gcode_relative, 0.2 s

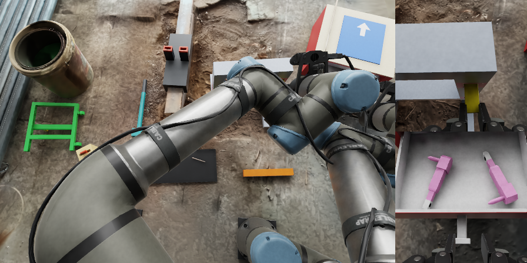R 455 -535 145, 44 -9 -89, -27 -96 -4, 32. L 491 -286 221, 49 6 -87, 12 -99 -1, 15. Camera 159 -57 831, 27 6 -96, 8 -100 -4

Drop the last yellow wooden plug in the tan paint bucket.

T1 G91 G1 X-6.2 Y-21.5 Z9.1 A6.5 B6.8 C1.2 S32.3
T2 G91 G1 X-21.2 Y14.9 Z9.4 A-1.2 B2.4 C-0.9 S0.0
